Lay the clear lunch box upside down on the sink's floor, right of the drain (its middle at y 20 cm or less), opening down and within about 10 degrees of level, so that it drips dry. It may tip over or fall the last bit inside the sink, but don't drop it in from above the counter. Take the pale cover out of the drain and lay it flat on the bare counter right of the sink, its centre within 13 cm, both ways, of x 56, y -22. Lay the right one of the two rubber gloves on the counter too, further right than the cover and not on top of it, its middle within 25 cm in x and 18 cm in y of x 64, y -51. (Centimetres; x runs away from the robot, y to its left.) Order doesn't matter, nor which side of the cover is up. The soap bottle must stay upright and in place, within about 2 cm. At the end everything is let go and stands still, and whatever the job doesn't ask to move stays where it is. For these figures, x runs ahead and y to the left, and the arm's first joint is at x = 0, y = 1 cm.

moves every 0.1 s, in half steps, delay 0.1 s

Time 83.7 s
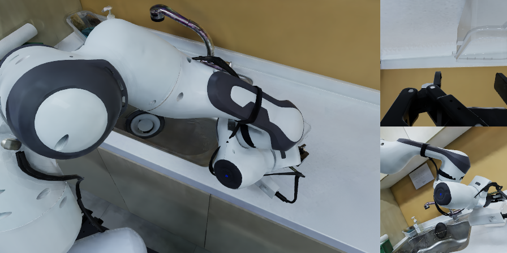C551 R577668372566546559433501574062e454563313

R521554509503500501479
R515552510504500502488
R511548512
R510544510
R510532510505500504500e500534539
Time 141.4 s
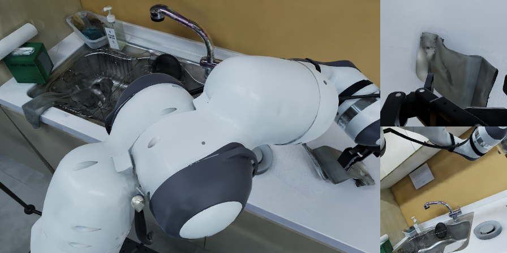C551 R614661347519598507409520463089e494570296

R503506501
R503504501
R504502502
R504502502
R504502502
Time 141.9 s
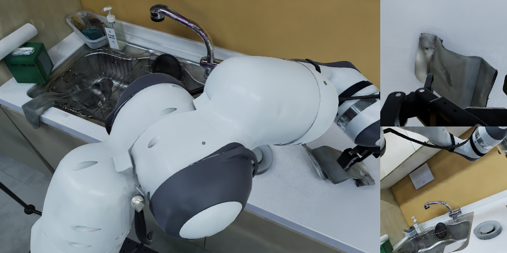C551 R614662347519598507409520463089e494570296

R504502502
R504502502
R504502502
R504502502
R504502502
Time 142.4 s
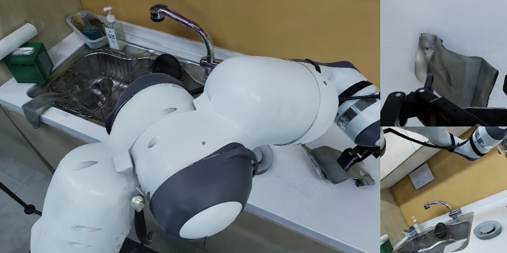C551 R614662347519598507409520463089e494570296

R504502502
R504500502
R504500502
R504498502
R504498502
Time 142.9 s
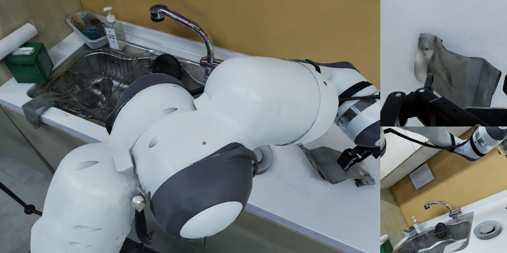C551 R614662347518598507409520463089e494570297

R504498502
R504498502
R504498502
hold
hold
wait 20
done
